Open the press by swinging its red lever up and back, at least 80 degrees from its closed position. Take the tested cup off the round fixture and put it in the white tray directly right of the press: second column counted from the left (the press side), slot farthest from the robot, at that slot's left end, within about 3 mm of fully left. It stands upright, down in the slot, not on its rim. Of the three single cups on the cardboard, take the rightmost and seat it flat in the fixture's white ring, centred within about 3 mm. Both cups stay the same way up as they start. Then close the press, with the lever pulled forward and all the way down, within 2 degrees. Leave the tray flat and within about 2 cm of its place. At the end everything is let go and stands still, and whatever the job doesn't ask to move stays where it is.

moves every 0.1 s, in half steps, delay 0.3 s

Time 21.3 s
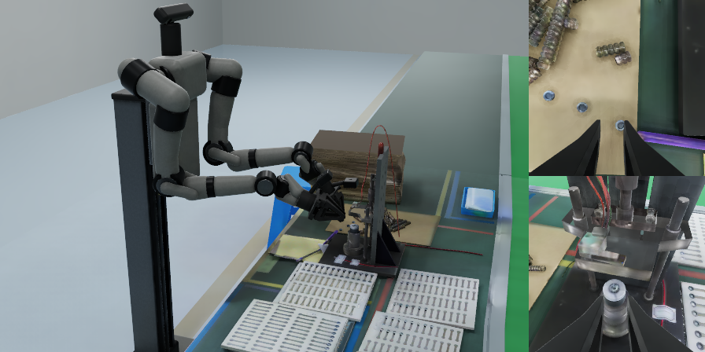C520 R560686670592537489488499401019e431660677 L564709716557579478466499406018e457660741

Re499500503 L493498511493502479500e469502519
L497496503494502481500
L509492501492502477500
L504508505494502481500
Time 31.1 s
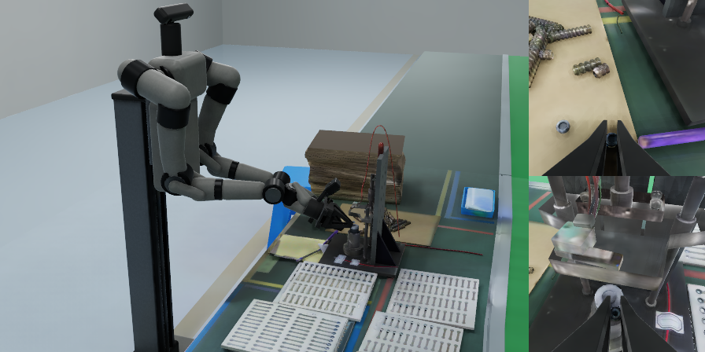C520 R562693668591538487487499401008e435660676 L564716714574548453446499416008e446662751

R491472399501508496493e492502501 L484418427492500488493
R501486390501508497493 L474420412490500489493
R519486394503506495493 L477412408491500486493
R526476439502502493493e527494480 L494438445494498489493e500498494
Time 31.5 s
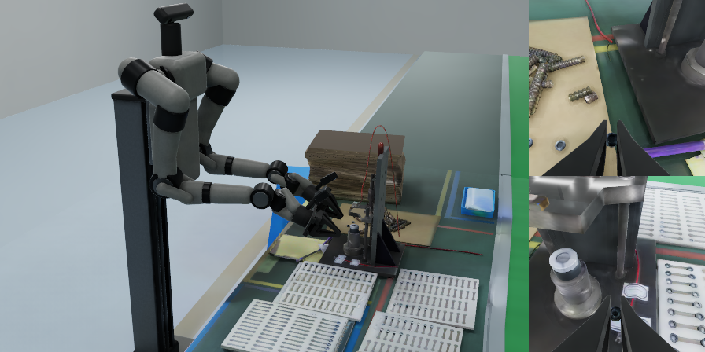C520 R554697652588543481481497402008e430661675 L561702705575544450445500417008e442662751

R525466494501496491493e515496493 L508472487e513500513
R551484483501496491493 L503476472499498496493
R550484479501498491493e544488487 L500476464e518500502
R563484449501502491493 L496462438494502496493
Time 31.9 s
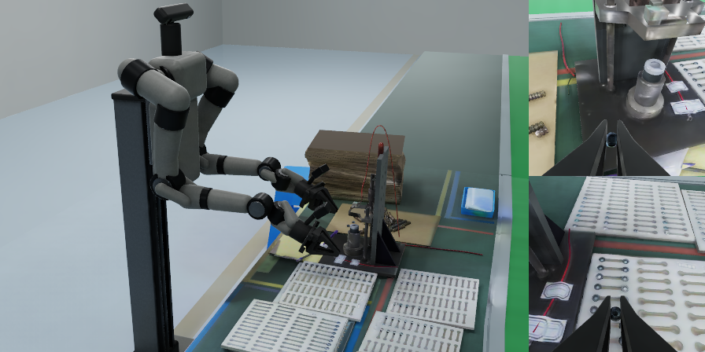C520 R553699635586545477475498403008e433660671 L557692693577538449445499417008e439662749

R559468474500498487493e552484485 L505472466e520498495
R564474465499500490493 L502478451
R579484465500500487493 L513484451
R563480474501498489493e562470479 L509484457e526498485
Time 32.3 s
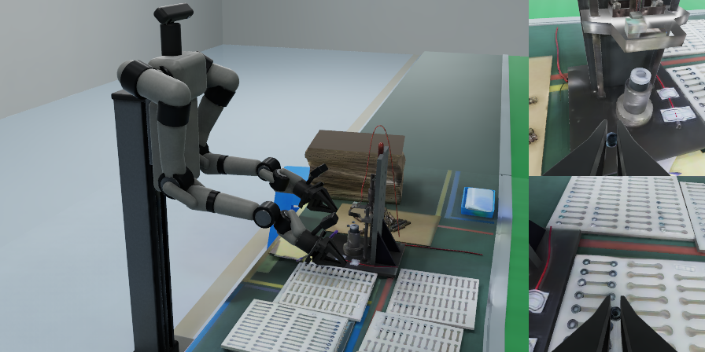C520 R558705625585547475473498404008e440658668 L554688683577536447444499417008e441662749

R559470493498494488493 L526482472
R561486498498494488493 L543486477
R547496503499496492493 L539488478
R545478508499496490493 L535478484
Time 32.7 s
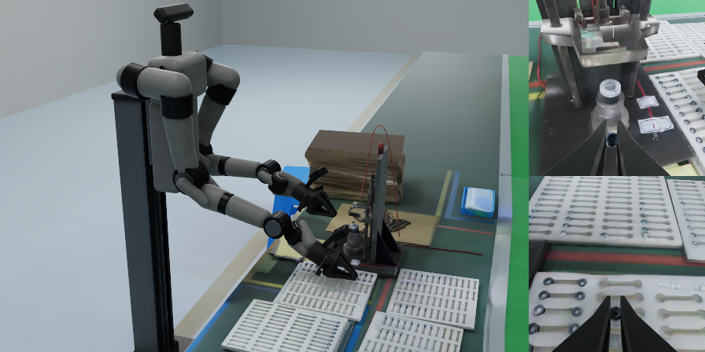C520 R566708619585545473471499404008e451653664 L556688677577536447444500417008e445662746

R542464513499494490493 L523480492
R534464512497494492493 L513484495
R531462511497496491493 L511482496
R529464511499496490493 L512482498
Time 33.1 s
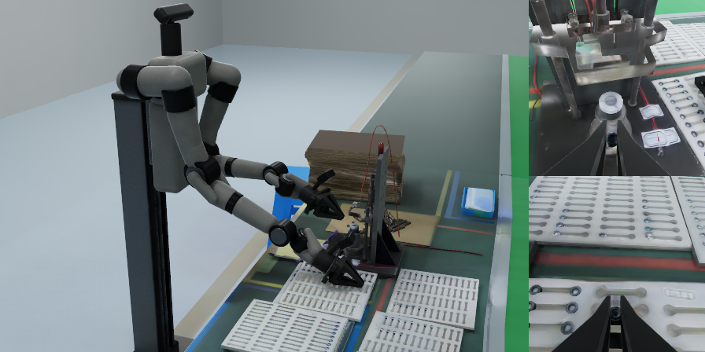C520 R568713617585545473471499404008e458649662 L560689674577537448444500417008e449661744

R529464511499496492493 L511482496
R527466510499496492493 L511482496
R522472509497496492493 L508486497
R515480507498496494493 L504494499
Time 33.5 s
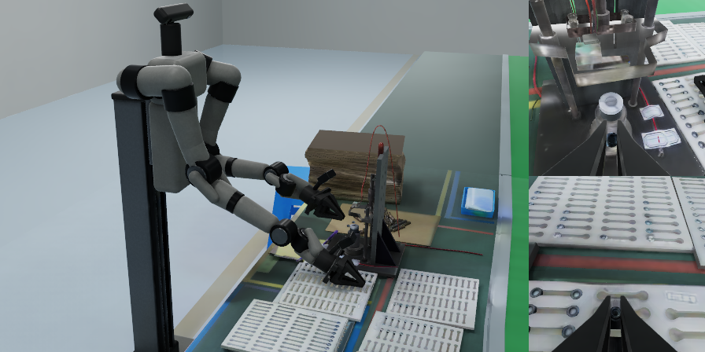C520 R569713618585545473471499404008e458648661 L560689674577537448444500417008e450661744

R509490508 L502496499
R504494505
R503498501
hold
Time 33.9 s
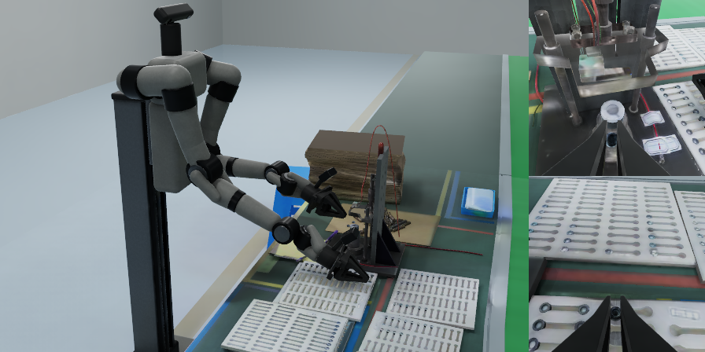C520 R571709618587542474472499404008e459647661 L561687674577536448444499417008e450661743

hold
hold
hold
Re500500500 Le507500508
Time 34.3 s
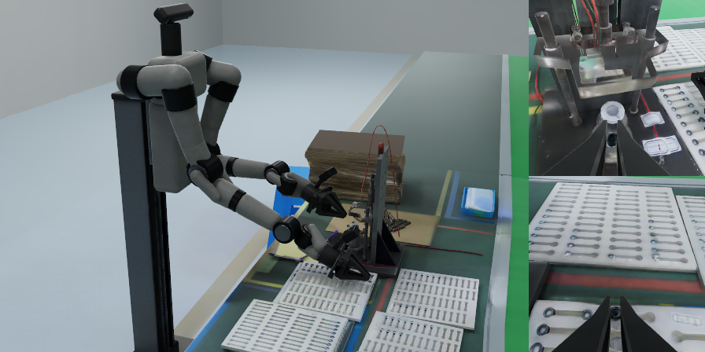C520 R572708618587542475472499404008e459647661 L561687674577536448444499417008e451661743

L510500492
L518504485
R504506501 L525510479
R510512503 L532506476
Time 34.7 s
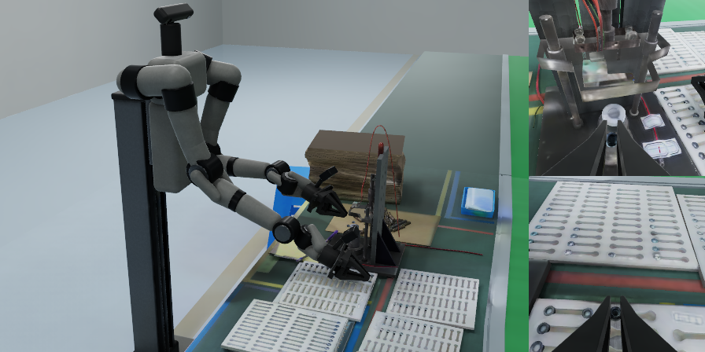C520 R572709619587542475473499404008e460647661 L562687673578535448445499417008e452661743

R509514501 L530508481
R510506499 L523512486
R508502497 L513514494
R507494502 L503512497
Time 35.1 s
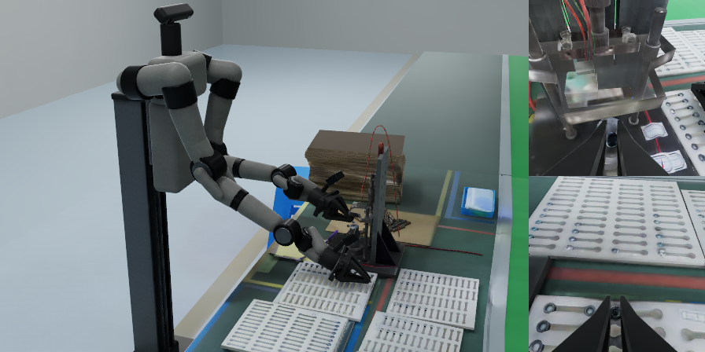C520 R573712620587542476473499404008e464643660 L567689669577536447444499417008e457660740

R508494504 L499506498
L501504502
R497504497 L501500502
R497502497
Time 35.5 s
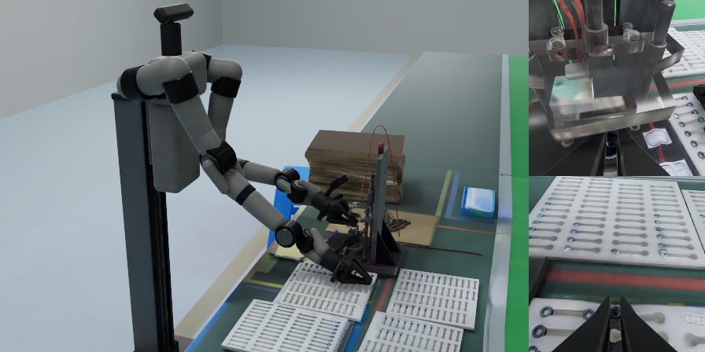C520 R574712620588541475473499404008e469638659 L569692668577536448444499417008e459659738

R497502497
R499502496
hold
hold
R503498503
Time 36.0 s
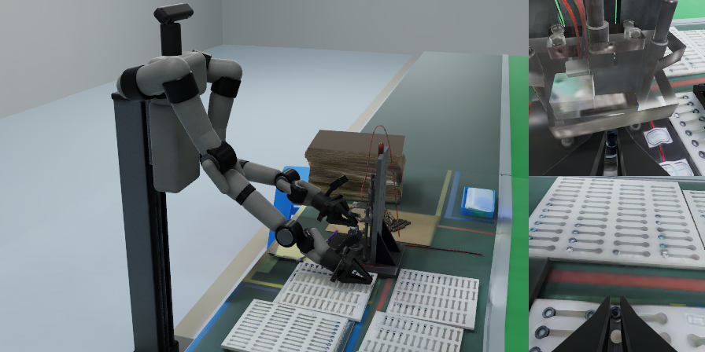C520 R573712619587542475473499404008e469638659 L569692668577536448444499417008e459659738

hold
hold
hold
hold
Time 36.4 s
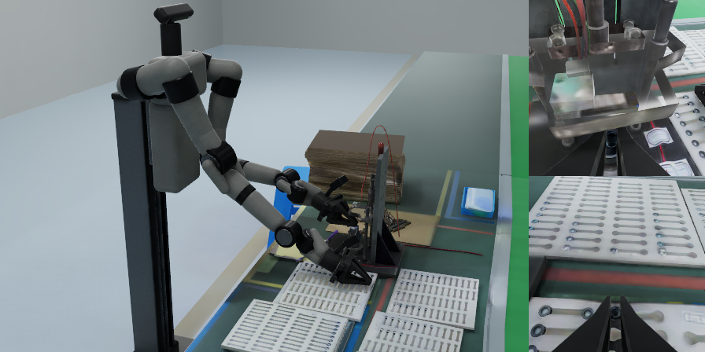C520 R574712619587542475473499404008e469638659 L569692668578536448444499417008e459659738

hold
hold
R500502500e502500499 L500502500e501502497
R500504500e500502500 L500504500e501504497
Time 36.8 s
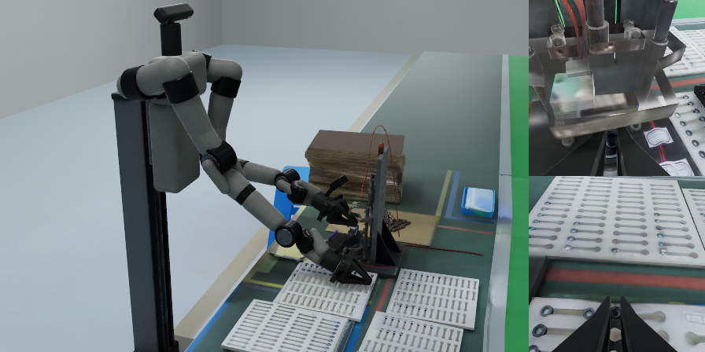C520 R573712619587542475473499404008e469638660 L569692668578536448444499417008e459659738

R503504501e500504500 L500506500e502506499
R503506501e500506500 L502506499e502508499
R502508499e500508500 L503506501e502510499
R502510499e500510500 L501506502e500512500
R502512499e500512500 L501508502e499514498
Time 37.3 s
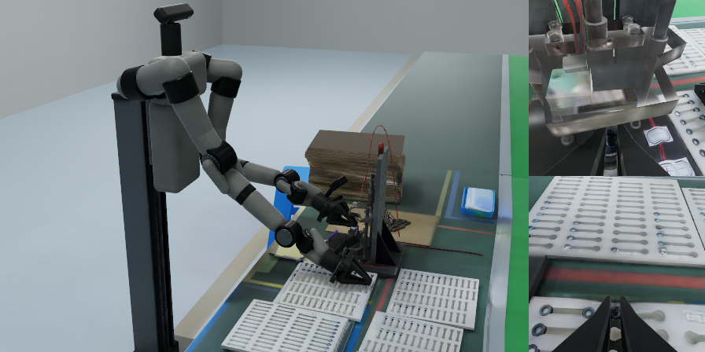C520 R573712619587542475473499404008e469638660 L569692668577536448444499417008e459659738

R500516500e500514500 L501510502e499516498
R502518499e500516500 L501512502e500518500
R504514499e501518497 L498512501e498520501
R502514499e499516498 L498514501e500516500
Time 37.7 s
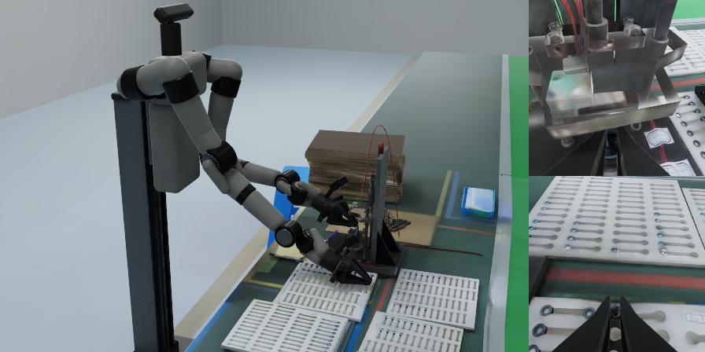C520 R573713619587542475473499404008e469639660 L569692668578535448444499417008e460659738

R497510499e499506498 L497510499e500506500
R496508499e497504499 L497508499e500502500
R496508499e496504501 L496508499e500500500
R494506496e498504501 L496508499e500500500
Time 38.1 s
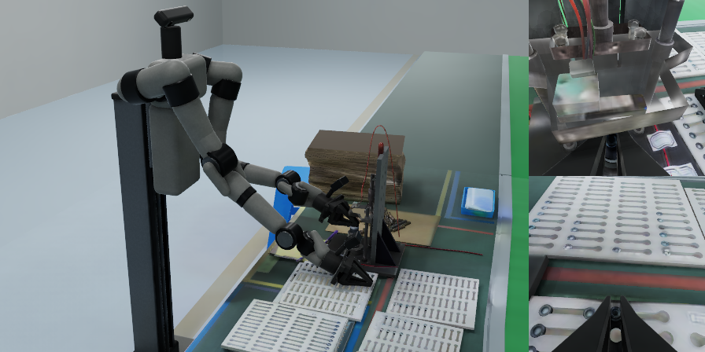C520 R574713620588541475473500404008e470640660 L570692668578534448445499417008e460661738

R494506496 L497508499
R494506496 L497506499
R495506498 L498506501
R497506497 L498506501
